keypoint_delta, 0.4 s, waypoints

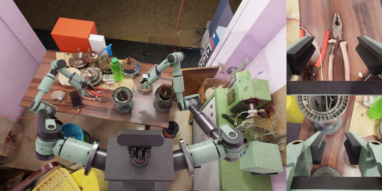R 17 1088 649, -50 86 -2, -6 -1 100, 30. L -390 1253 677, 55 82 -17, -30 0 -95, 62. Camera 1345, 2 89 46, 100 -2 0

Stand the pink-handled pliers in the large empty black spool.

R500500500500500495500500504 L458531504448528515446528524
